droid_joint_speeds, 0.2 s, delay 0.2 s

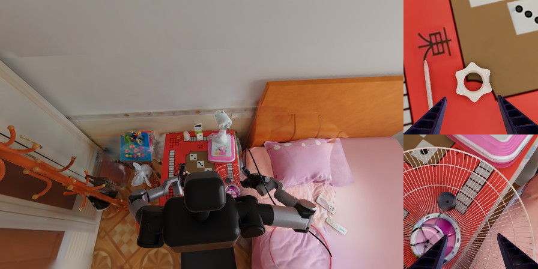R joints 14 -78 22 -115 -60 23 -95, 285 -337 161, 49 31 -82, 53 -85 0, 64. L joints -36 37 -70 -88 8 49 22, 386 110 47, 53 -15 -84, -26 -97 0, 66. Camera -95 -12 1511, 51 -3 -86, -9 -100 -2

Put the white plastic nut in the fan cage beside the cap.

[0.00, 0.00, 0.00, 0.00, -0.01, -0.01, 0.00, 0.38, 0.00, 0.01, 0.00, -0.02, 0.00, 0.01, 0.00, 0.36]
